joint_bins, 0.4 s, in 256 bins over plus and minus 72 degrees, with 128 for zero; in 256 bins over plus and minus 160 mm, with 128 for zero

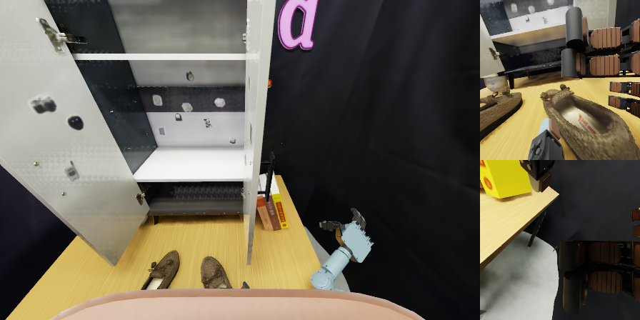R joints 112 -90 29 38 -67 -101 -19, 473 -437 121, 66 24 -71, -25 96 10, 145, tips -79 -43 124, -125 -204 92, -101 -217 86, -14 -82 62, 5 -92 53. L joints -36 -107 -76 101 -76 -47 26, 219 59 87, 81 49 -32, 54 -84 7, 108, tips -78 59 117, -101 179 109, -77 192 105, -12 83 61, 8 92 53. Torso joints 190. Base. Camera 53 -1 755, 83 0 -56, 0 -100 0

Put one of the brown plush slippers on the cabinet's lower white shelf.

128 128 128 128 128 128 128 254 128 128 128 128 128 128 128 128 128 128 128 128 128 128 128 121 127 125 105 108 133 165 187 128 128 128 128 128 128 128 128 128 128 128 128 128 128 128 128 128 128 128
